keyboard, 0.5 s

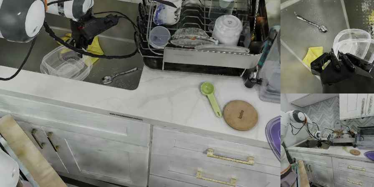R -223 931 776, -11 98 -19, -64 -22 -73, 15. Camera 820, 0 84 54, 100 0 0

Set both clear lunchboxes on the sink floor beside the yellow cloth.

> a1 f47 w1 k1 j1 x15
